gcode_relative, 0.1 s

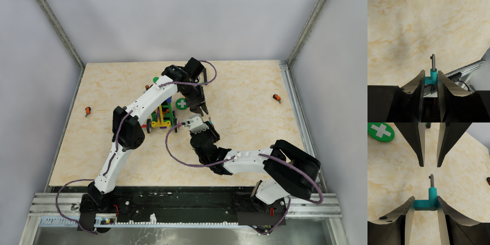R 291 -113 112, 97 1 -26, 14 -87 48, 32. L 352 -99 134, 5 -48 -88, 10 -87 48, 19. Camera -158 -46 946, 49 4 -87, 1 -100 -4

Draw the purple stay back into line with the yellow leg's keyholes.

T1 G91 G1 X0.0 Y0.0 Z0.0 A0.0 B0.0 C0.0 S19.3
T2 G91 G1 X-1.3 Y1.4 Z21.1 A-2.9 B-3.2 C-2.0 S19.5
